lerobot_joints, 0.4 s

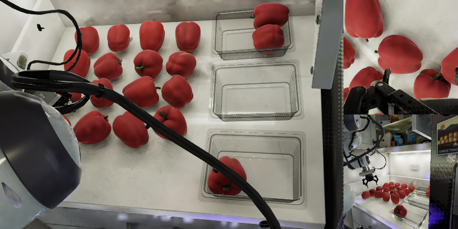R joints 14 4 17 -128 -21 131 6, 483 239 129, 14 -20 -97, -60 76 -24, 87. Camera -34 -200 848, 57 18 -80, 1 -98 -21
{"j1.pos": 14.2, "j2.pos": 4.1, "j3.pos": 17.3, "j4.pos": -127.6, "j5.pos": -21.1, "j6.pos": 130.6, "j7.pos": 6.3, "grip.pos": 100}

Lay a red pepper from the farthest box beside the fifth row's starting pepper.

{"j1.pos": 11.5, "j2.pos": 4.3, "j3.pos": 14.0, "j4.pos": -126.5, "j5.pos": -24.4, "j6.pos": 129.3, "j7.pos": 10.0, "grip.pos": 100}
